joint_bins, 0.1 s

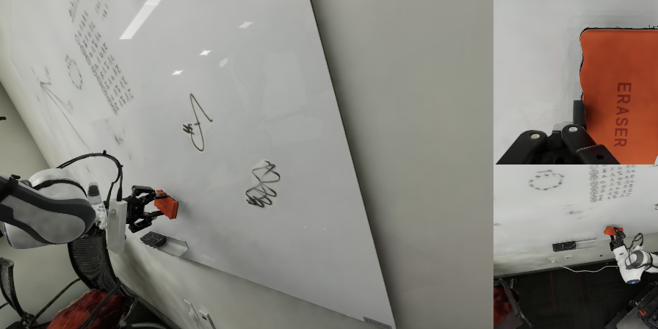R joints 6 2 -3 -137 -123 141 76, 629 -51 417, 80 -49 -36, -7 50 -86, 54. Camera -10 -501 614, 95 22 -23, 13 -93 -34

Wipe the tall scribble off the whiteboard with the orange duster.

125 119 125 121 117 123 141 103
